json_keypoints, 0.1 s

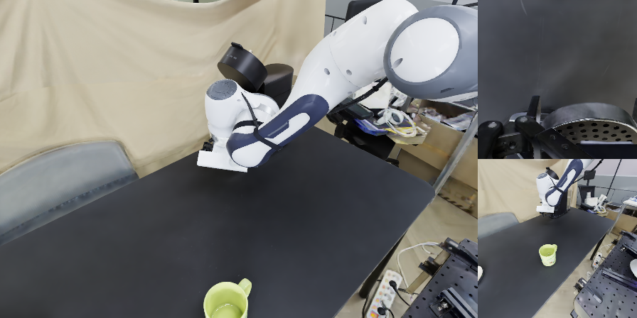R 755 -8 58, 25 -20 -95, 72 69 5, 84. Camera 175 404 663, 61 -48 -63, -62 -78 0
{"arm": {"points": [724.7, 15.8, 171.8, 717.5, -43.7, 55.5, 793.0, 28.0, 60.9]}}

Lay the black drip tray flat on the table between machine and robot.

{"arm": {"points": [677.9, -10.5, 184.2, 658.2, -49.8, 65.5, 727.2, -8.9, 67.6]}}
